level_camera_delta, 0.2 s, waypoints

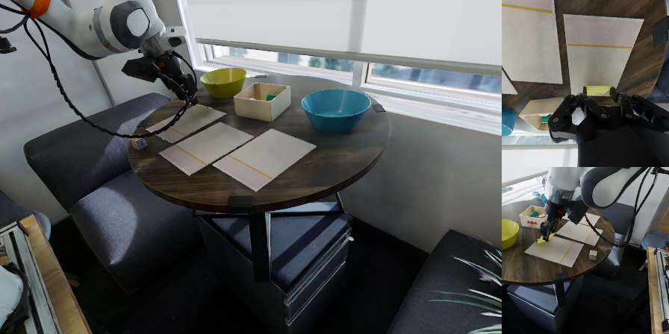R -234 315 800, 19 96 21, -75 0 66, 59. Camera 382, -7 60 80, 99 11 0

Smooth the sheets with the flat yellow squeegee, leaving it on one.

R505506507501504499460
